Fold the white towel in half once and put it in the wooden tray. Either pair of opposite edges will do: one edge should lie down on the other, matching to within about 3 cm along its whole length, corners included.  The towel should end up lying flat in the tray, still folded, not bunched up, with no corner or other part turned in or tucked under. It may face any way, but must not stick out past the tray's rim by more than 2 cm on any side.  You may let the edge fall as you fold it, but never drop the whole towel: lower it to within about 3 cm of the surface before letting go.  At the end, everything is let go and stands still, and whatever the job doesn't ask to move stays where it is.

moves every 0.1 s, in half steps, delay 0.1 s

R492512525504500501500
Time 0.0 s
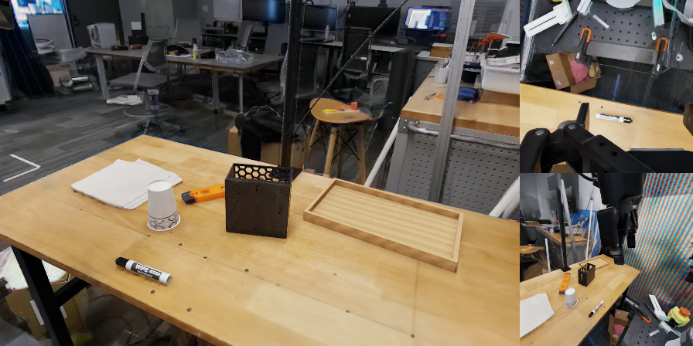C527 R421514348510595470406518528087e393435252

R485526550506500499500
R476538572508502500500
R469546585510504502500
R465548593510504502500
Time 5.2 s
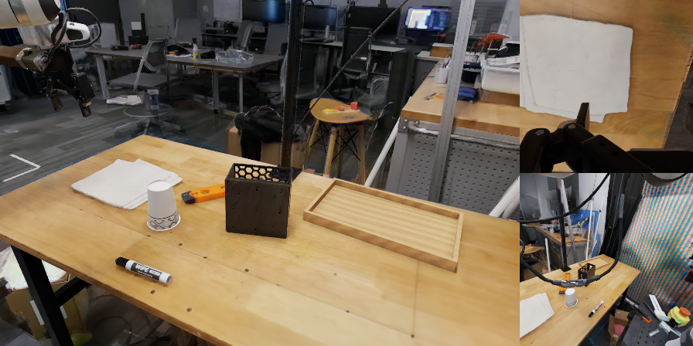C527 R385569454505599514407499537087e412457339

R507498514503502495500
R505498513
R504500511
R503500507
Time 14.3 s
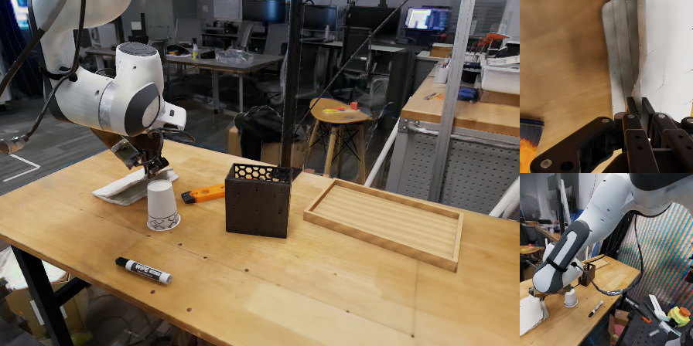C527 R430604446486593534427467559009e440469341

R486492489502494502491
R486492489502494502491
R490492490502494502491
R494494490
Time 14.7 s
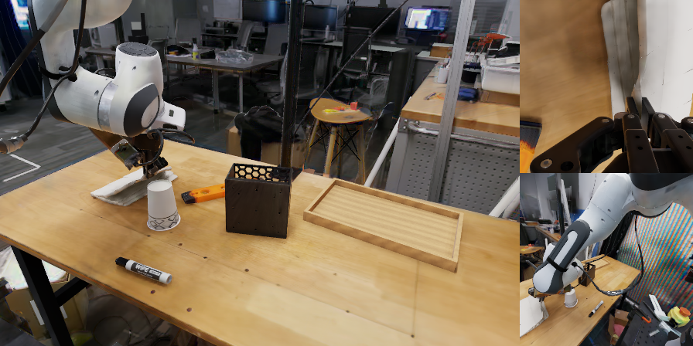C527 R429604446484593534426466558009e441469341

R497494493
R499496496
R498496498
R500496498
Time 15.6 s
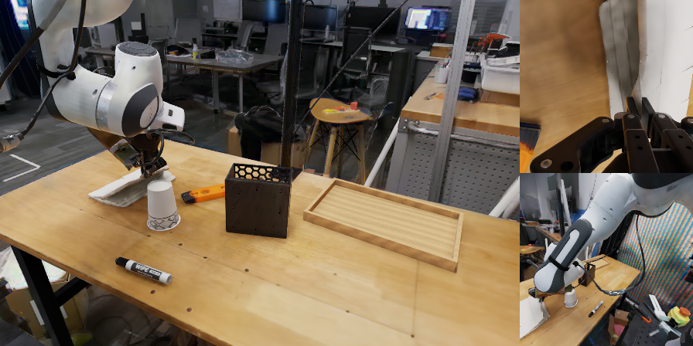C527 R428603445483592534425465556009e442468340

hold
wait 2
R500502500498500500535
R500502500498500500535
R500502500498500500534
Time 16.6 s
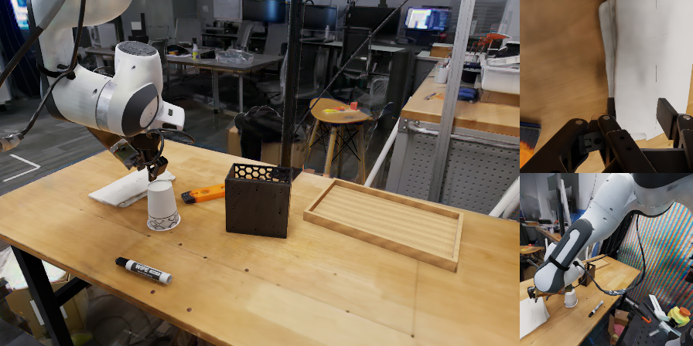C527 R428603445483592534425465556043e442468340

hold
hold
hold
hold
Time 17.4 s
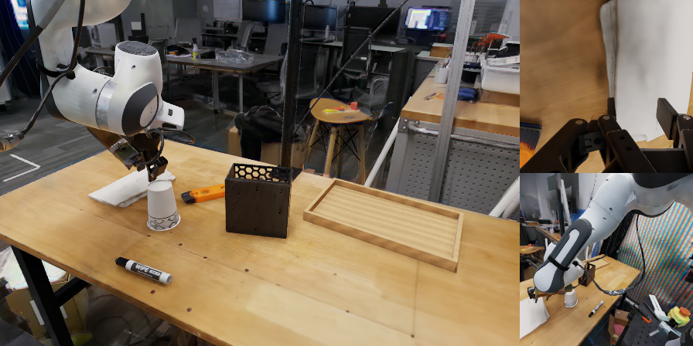C527 R428604444484593533425467557043e440468340

R500524502478500469500
R495524505475498464500
R497526503477496464500
R503530503480496469500
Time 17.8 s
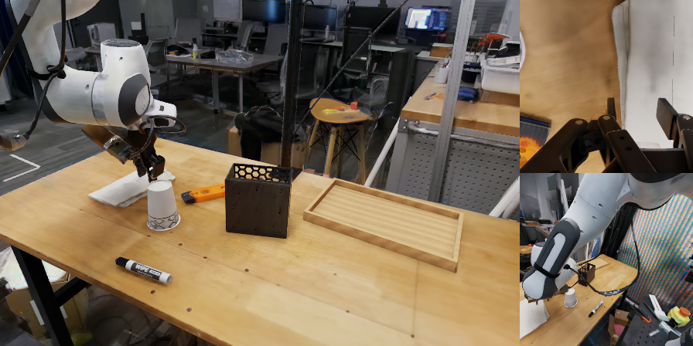C527 R428607444498597522422484560043e428467344

R512534501483496476500
R516534500489496483500
R516540502494496490500
R512546501497498495500
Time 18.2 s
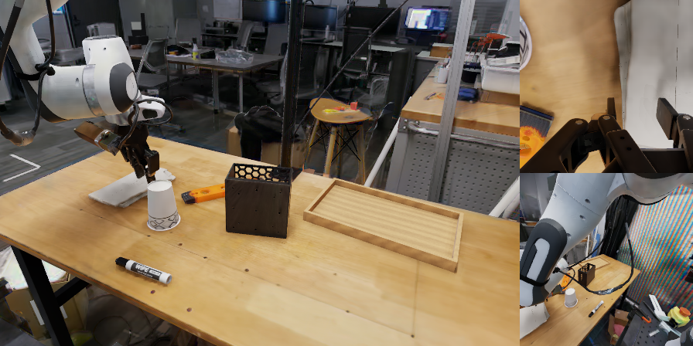C527 R428607444509599515420498560043e419468347

R508550500
R506550501
R502542502
R502536502
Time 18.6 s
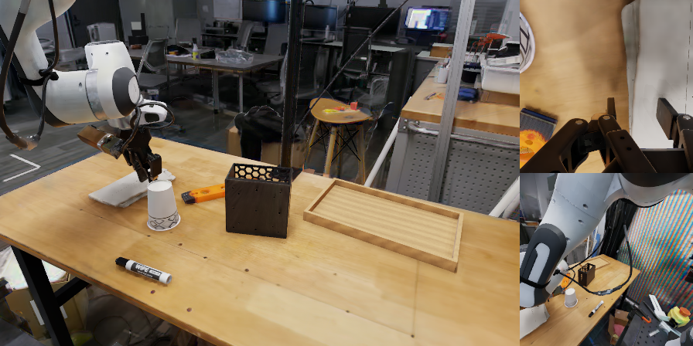C527 R429610444510599514421499561043e418469348

R500530502
R500528502
R500528502
R500528502
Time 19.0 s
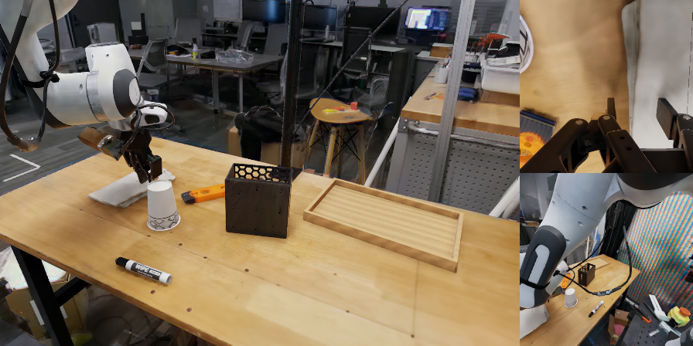C527 R429610444510599513421500561043e418470348

R500526502
R499520504
R499512504
R499510504
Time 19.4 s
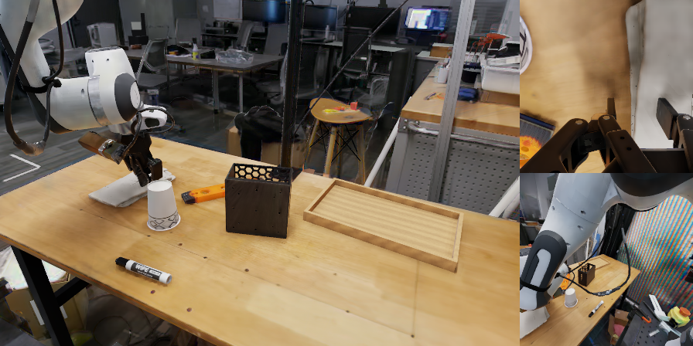C527 R429613444511599513420501560043e419472349

R499508504
R500506502
R500506500
R498504500
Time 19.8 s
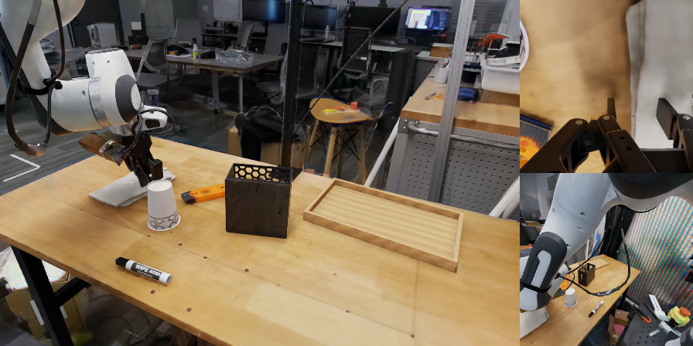C527 R429613444511598514420500560043e419472349

hold
hold
hold
hold
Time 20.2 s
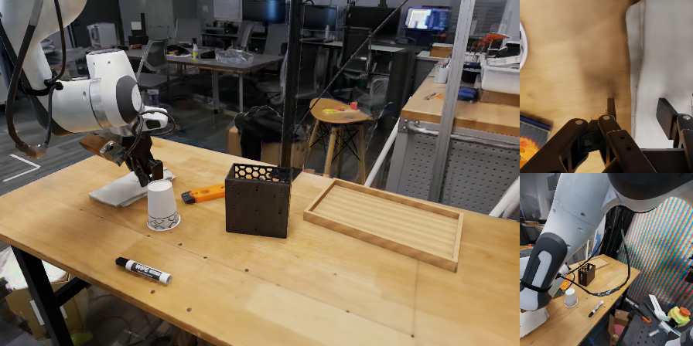C527 R429614445510598514420500560043e419472350

hold
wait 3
R498502498498498500460
R498502498498498500460
R501502496498498500460
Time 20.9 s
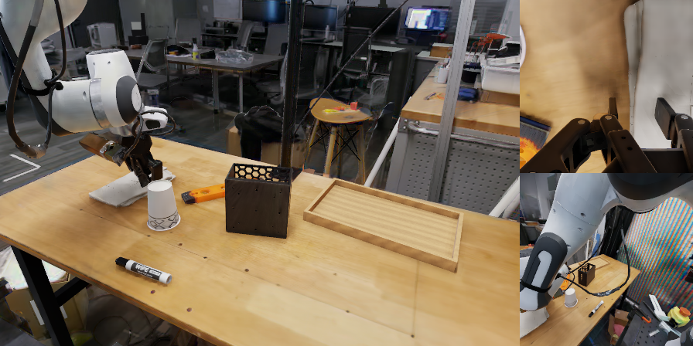C527 R429613445510598514420499560036e419472350

R508504492498500500469
R508504490498500500478
R502506490498500500487
R500504490498498500490
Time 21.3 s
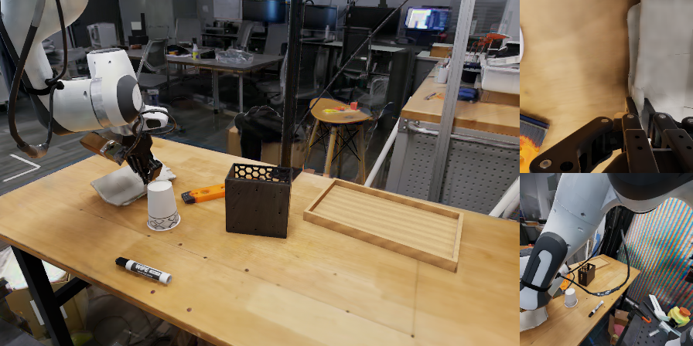C527 R429613445510598515420499560010e420472350

R500504490498498500490
R500504490498498500490
R500504492
R500504492
R500504492
R500504492
R491464496
R481424502
R474390506
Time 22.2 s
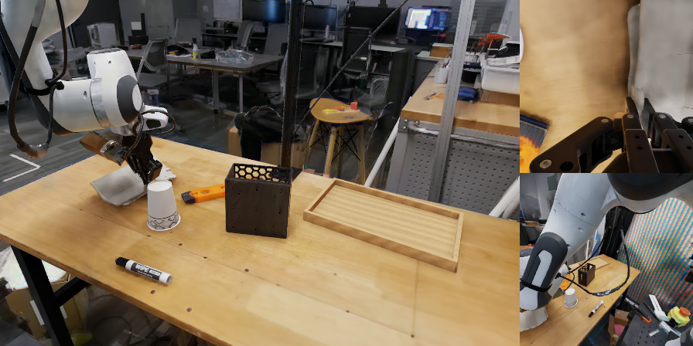C527 R429613446510598515420499560010e419472349

R470362506
R479378501
R489406493
R495438485
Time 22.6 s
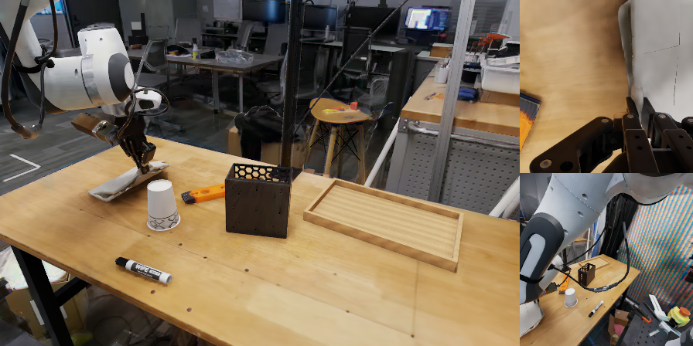C527 R425602449510598516419499559009e418467347

R498460481
R498468481
R497468485
R498470491
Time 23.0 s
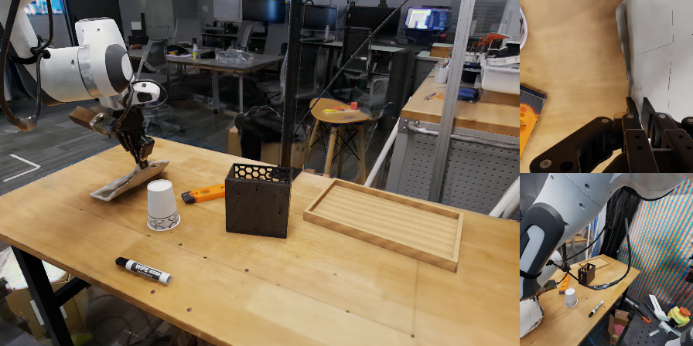C527 R425599448510598514419500559009e418464345

R497478493
R497488497
hold
R502506502
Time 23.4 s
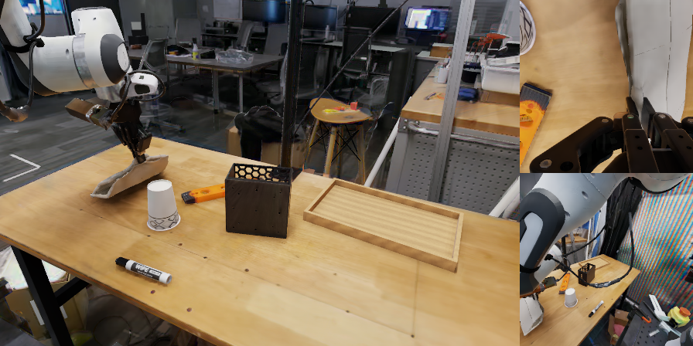C527 R424594446510599514419500559009e417461343

R503508503
R505508505
R503506507
R500506508
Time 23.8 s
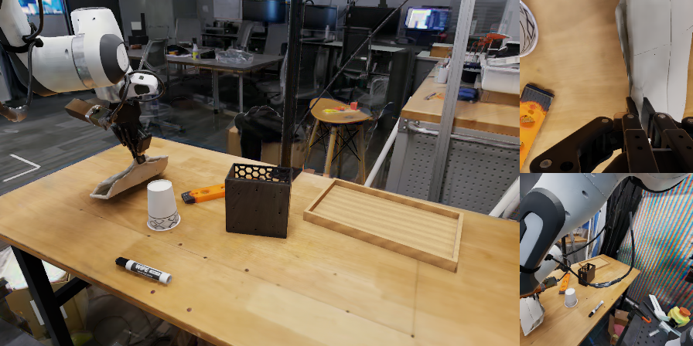C527 R425595446510599513419500559009e417461343

R498506508
R498506508
R500504508
R500504508
R500502510
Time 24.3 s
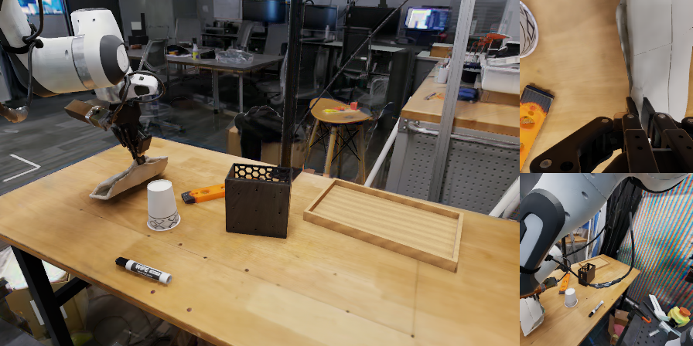C527 R425595446510599513419500559009e417462343

R500500508
R501500506
R501500504
hold
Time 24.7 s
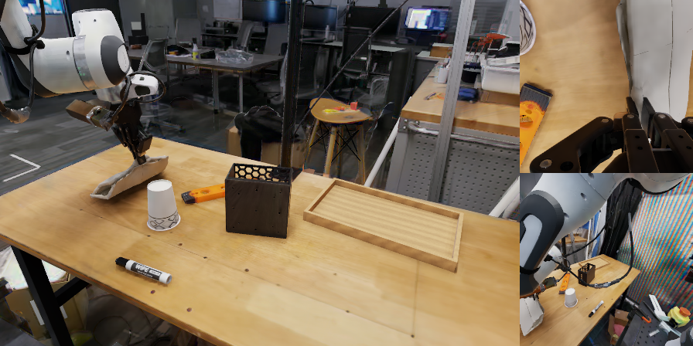C527 R425595447510599514419500559009e417462343

hold
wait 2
R506472499500502500491
R511444496500504500491
R520402492500508500491
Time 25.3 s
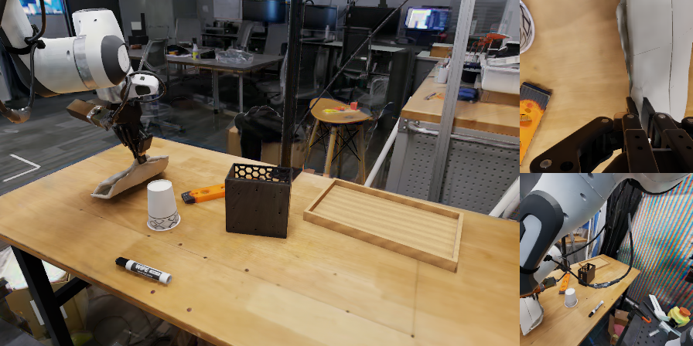C527 R425595447510598514420500559009e417462343

R528366484500510500491
R537342471498512500491
R544332461496514499491
R559346446498520500491
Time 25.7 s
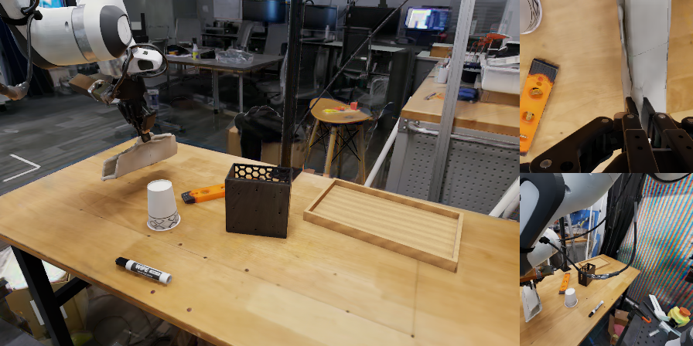C527 R429578450511598517423497564009e417456337

R572364436498526502491
R582398428498532502491
R584426429498534502490
R579444430500536502491
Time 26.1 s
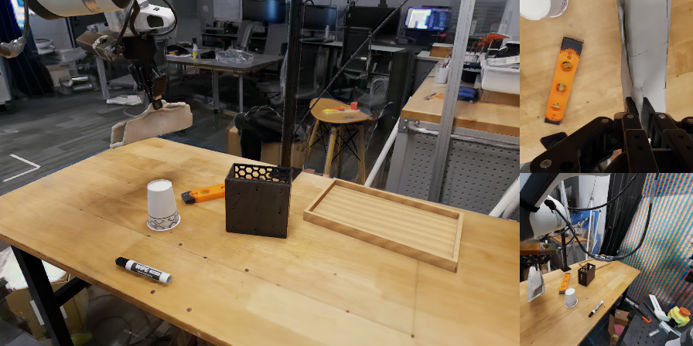C527 R440558447513598518431496572009e418447328

R552464440498528502491
R552470442498528502491
R558470441500530502491
R571468440500534502491
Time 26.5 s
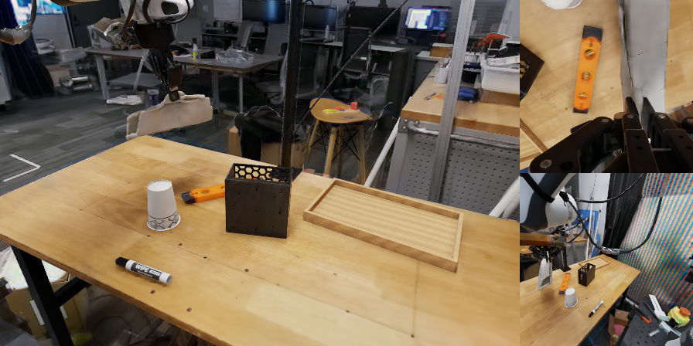C527 R451553443515597518441494581009e420444323

R557472445500528502491
R561476446499528504491
R564482445499528504491
R574484443499532504491
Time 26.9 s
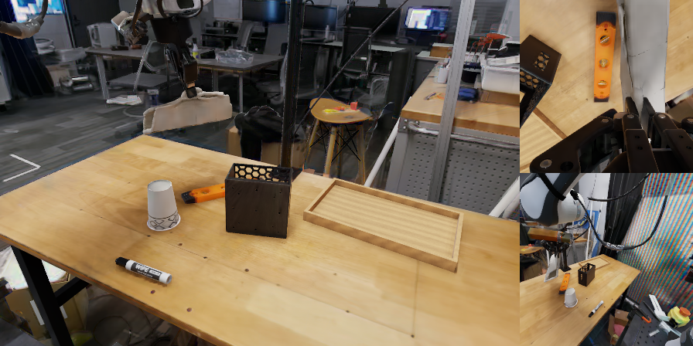C527 R461550439517597518451492587009e421442321

R559488448500526502491
R561490448500526502491
R562492450500526502491
R573492449502530502491
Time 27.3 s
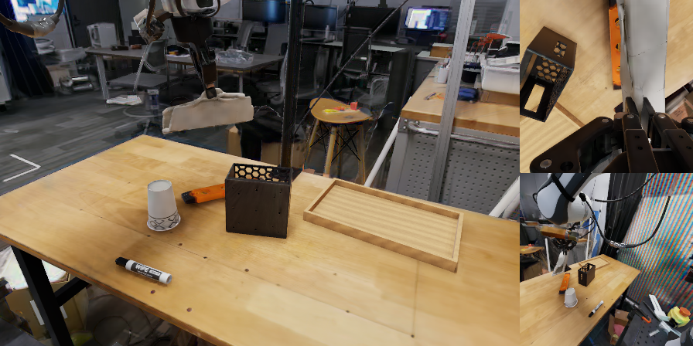C527 R474549435519597517464490593009e423442320

R561492456502524502491
R565494457503526503491
R568494460503526503491
R578494462505530503491
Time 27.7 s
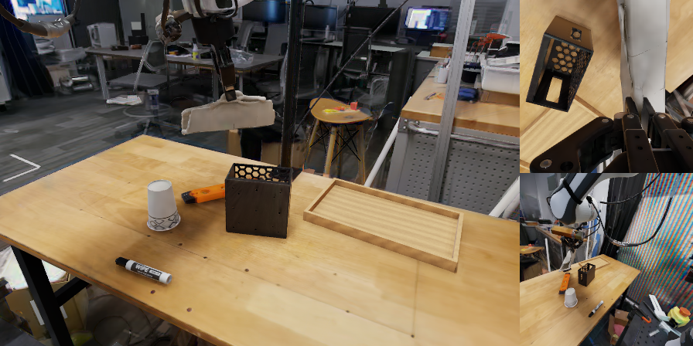C527 R485548430520597516475489596009e425442319

R564494469504524501491
R570496473504524501491
R573498475506526501491
R583500476506530501491
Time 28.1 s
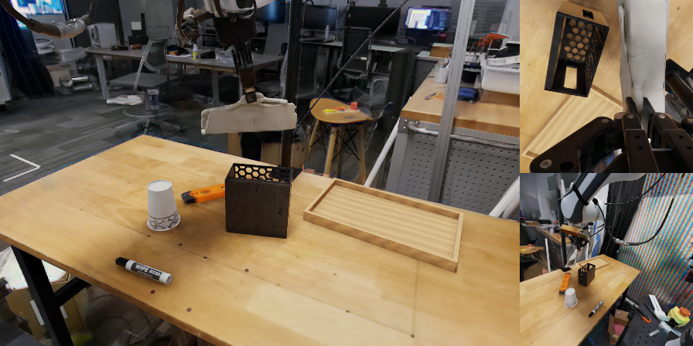C527 R496548425521596515486488598009e428442318

R572502481504524501491
R576502480504526501491
R578504481506526501491
R587504478506530501491
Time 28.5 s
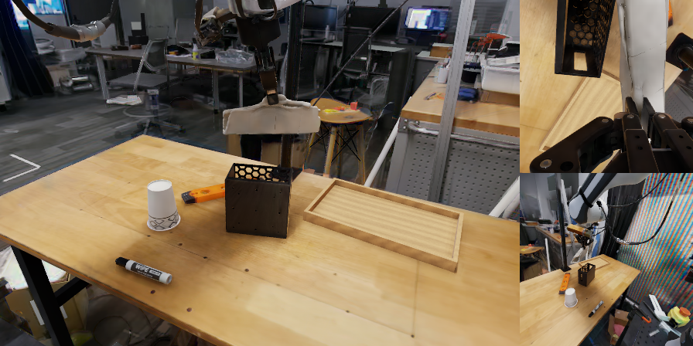C527 R506547421523596515496486599009e430443318

R574504482504524501491
R578504483504526501491
R580504481504526501491
R589502479506530501491
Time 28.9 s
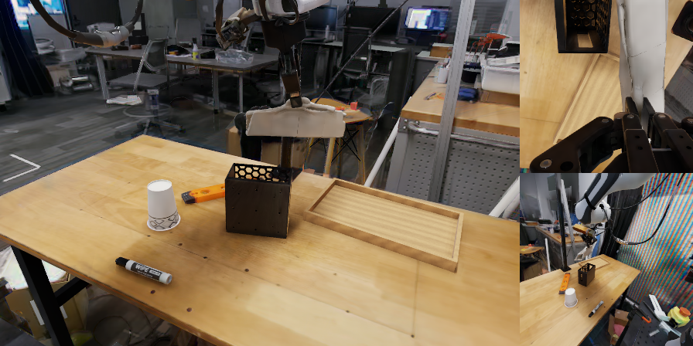C527 R518547418524596514508483598009e433445319

R574502482503524503491
R576508480503526503491
R580512481503528503491
R587516478503530503491
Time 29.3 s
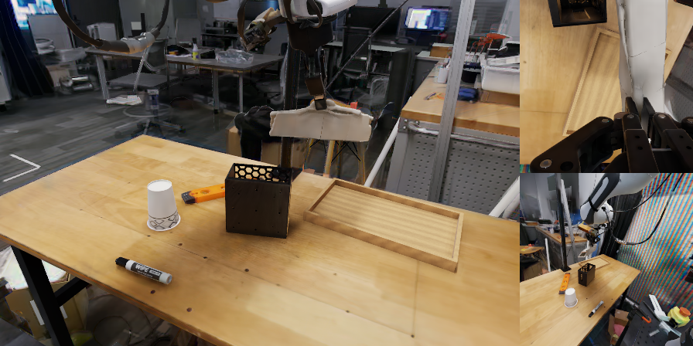C527 R531547414527595514521480596009e438448321

R569514485502524502491
R571524487501526504491
R572534490503528505491
R580542489503530505491
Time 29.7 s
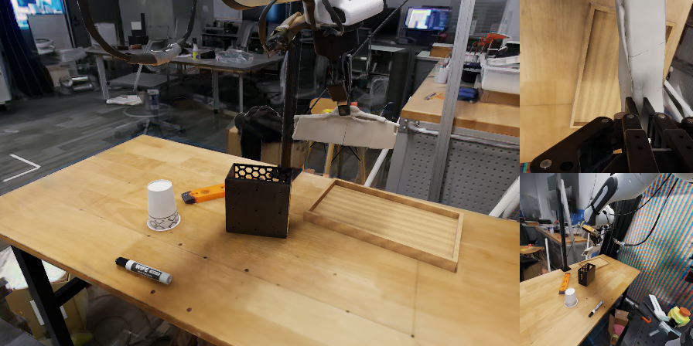C527 R542549412528595514531477592009e442452324

R564536490501524504491
R565544494501524504491
R566550496501526504491
R574558498503530505491
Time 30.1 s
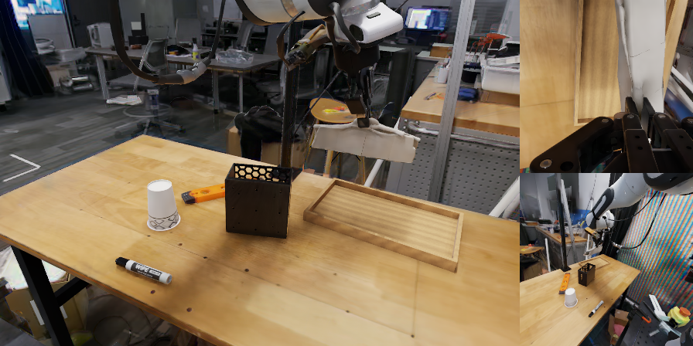C527 R551554410529595513540476588009e447457327

R562550498501526504491
R562558498501524504491
R560564497501524504491
R564572498503526507491
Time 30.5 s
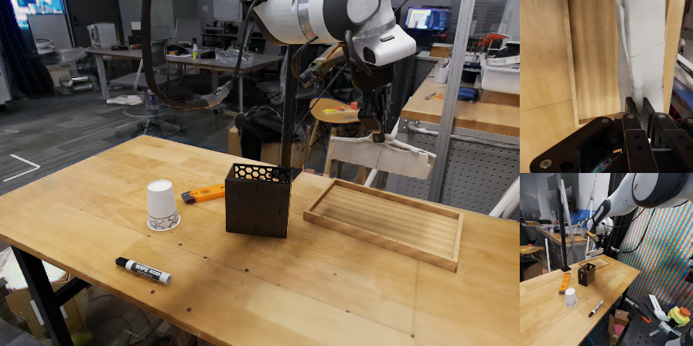C527 R561563410531595511551474582009e453467331

R550556497501520506491
R542564497501516504491
R531572499499514504491
R529584500501514504491
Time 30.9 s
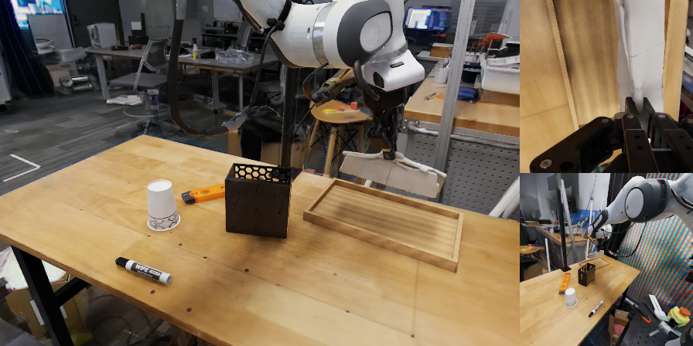C527 R567571410531595510556473578009e457475334

R522566501501512504491
R521572499502510502491
R517576498502508502491
R515580497502506500491
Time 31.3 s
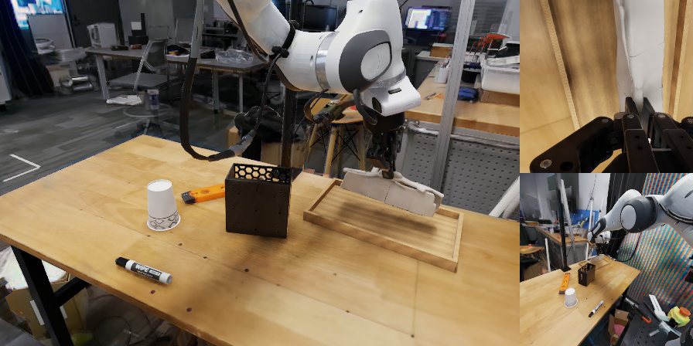C527 R569582410530595508559475577009e460483336

R512584494504506501491
R508578492504506501491
R507568489504506501491
R506548491503506503491
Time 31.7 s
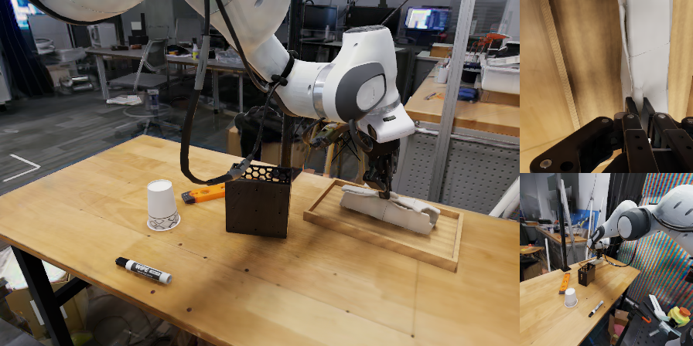C527 R569596409530595507559475577009e462491337

R504538493505506503491
R502530492505506503491
R502528492505506503491
R500530490505506503491
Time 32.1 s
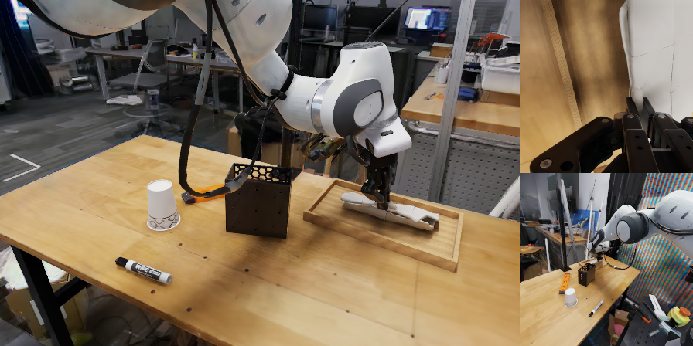C527 R569601409530595507559475577009e463494338

R498530489503506503491
R498526489503504503491
R496524489503504503491
R496524489503504503491
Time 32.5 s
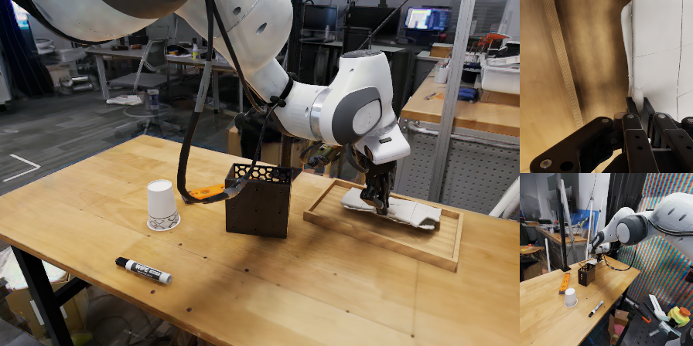C527 R569604408531595507559475577009e463495338

R496522489503506503491
R496518489503506503491
R496514489503506503491
R496510489503506505491
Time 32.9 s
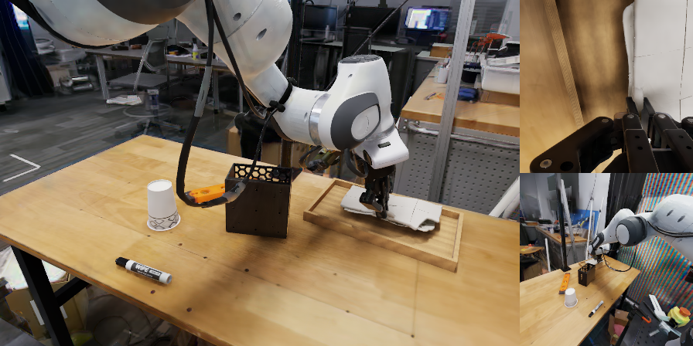C527 R569606408531595507559475577009e463496338

R496508489503506505491
R496508489503506505491
R496508491503504505491
R498504491
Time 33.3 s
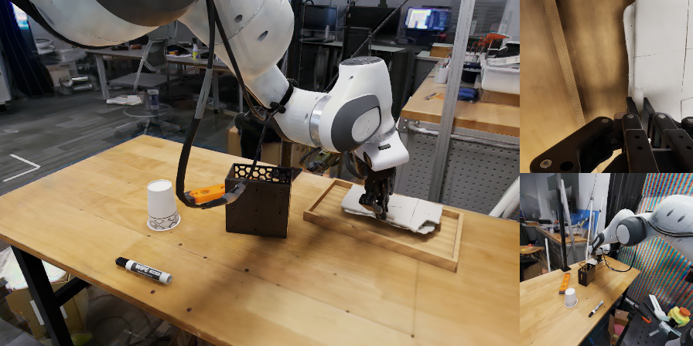C527 R569606408530595508560474576009e463496338

R497500495
R498498498
R496496499
R496496499
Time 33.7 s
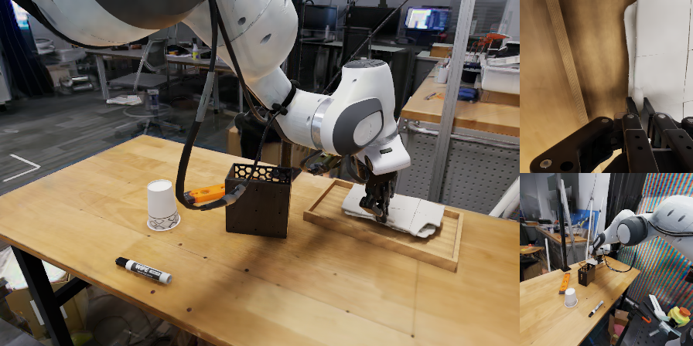C527 R569608407529595509562474575009e464496337

R498494500
R498494500
R498496500
R498496498
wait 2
